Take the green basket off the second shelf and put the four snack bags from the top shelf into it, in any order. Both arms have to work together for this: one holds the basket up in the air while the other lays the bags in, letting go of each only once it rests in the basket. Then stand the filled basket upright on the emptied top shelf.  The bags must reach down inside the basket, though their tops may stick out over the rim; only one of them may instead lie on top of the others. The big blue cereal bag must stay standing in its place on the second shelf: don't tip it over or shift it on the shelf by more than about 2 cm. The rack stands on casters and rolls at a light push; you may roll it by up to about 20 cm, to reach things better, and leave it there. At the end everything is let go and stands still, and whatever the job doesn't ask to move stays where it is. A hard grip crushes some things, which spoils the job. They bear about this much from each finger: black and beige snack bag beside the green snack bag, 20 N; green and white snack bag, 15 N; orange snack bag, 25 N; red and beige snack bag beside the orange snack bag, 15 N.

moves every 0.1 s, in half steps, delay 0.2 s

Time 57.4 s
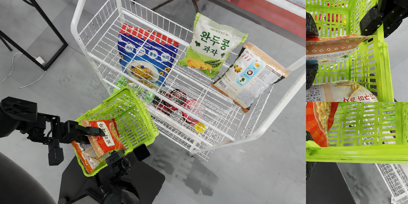C573 R469723255501597524552520417007e501621169 L444716272567574495431561461040e347602297

hold
L501506502
L504512503
L504512503
L506510503
L506510503
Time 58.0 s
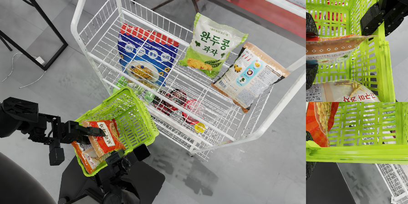C573 R469723255501597524552520417007e501621169 L445718272567574495430560461040e348603297

L507508505
L507510505
L508510507
L506510508
